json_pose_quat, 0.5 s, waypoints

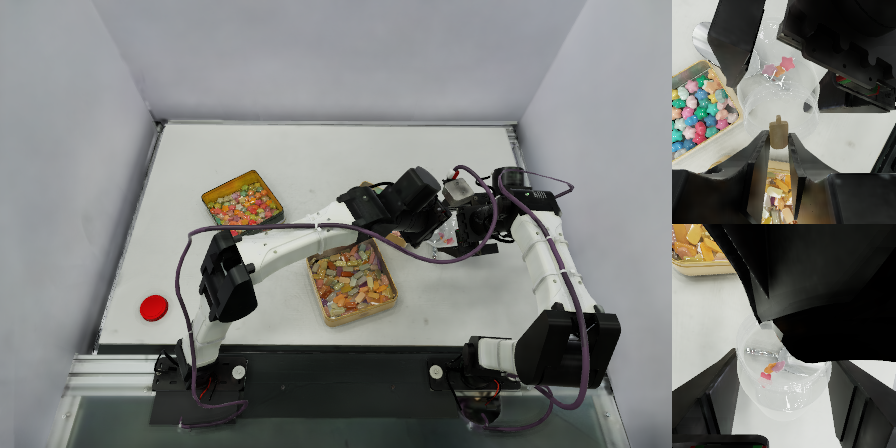R 275 -235 172, 35 30 -89, 90 14 40, 73. L 253 -190 206, 34 -68 -66, -89 -45 0, 14. Camera -175 10 943, 52 -1 -86, 0 -100 1
{"right": {"position": [0.275, -0.235, 0.172], "rotation": [0.044, 0.613, 0.754, 0.232], "gripper": 0.073}, "left": {"position": [0.253, -0.190, 0.206], "rotation": [0.219, 0.775, -0.476, 0.352], "gripper": 0.014}}

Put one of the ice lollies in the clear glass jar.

{"right": {"position": [0.274, -0.233, 0.173], "rotation": [0.039, 0.612, 0.753, 0.237], "gripper": 0.032}, "left": {"position": [0.256, -0.204, 0.217], "rotation": [0.232, 0.765, -0.472, 0.373], "gripper": 0.012}}
